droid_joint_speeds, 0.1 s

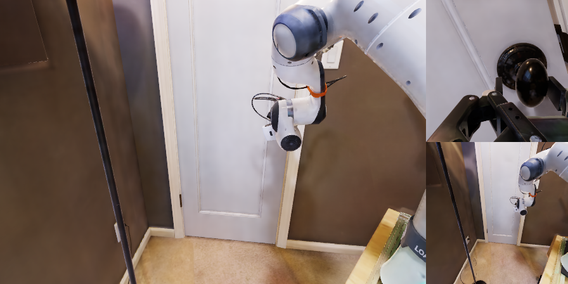R joints -1 52 -32 -106 -148 125 32, 623 -479 890, 62 -78 -1, -72 -57 -39, 55. Camera 57 478 1224, 67 -62 -40, -68 -73 -1

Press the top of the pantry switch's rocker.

[0.53, -0.52, -0.47, -0.68, 0.07, 0.05, -0.22, 0.38]
